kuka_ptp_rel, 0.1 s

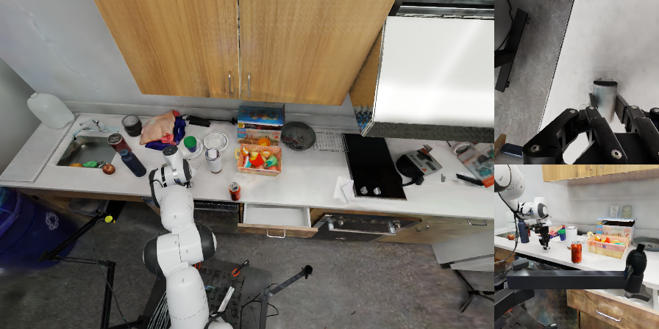R joints 28 40 11 -83 -10 122 97, 583 417 223, 0 -1 -100, 83 56 -1, 28. Camera 188 -96 1340, 49 18 -85, 36 -93 1

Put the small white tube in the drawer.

PTP_REL {A1 -1.04, A2 -1.64, A3 0.18, A4 -2.53, A5 0.07, A6 0.73, A7 -3.05}
GRIP(0.0)
